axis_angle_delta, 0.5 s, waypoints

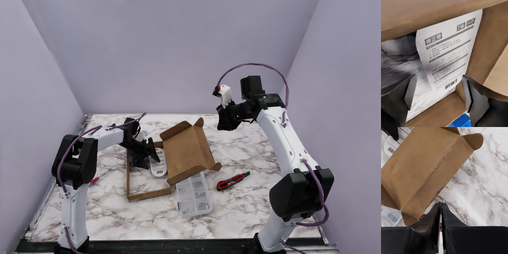R 400 -182 286, 46 57 -67, 78 -63 0, 0. L 403 117 32, 9 -55 -83, 18 -81 56, 64. Camera -126 -44 816, 70 -3 -71, -2 -100 2

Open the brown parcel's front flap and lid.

right position: -0.5 -4.5 0.6; rotation: 0.12 0.66 0.75 2.3
left position: 0.1 0.0 -0.5; rotation: 0.82 0.20 -0.54 0.6
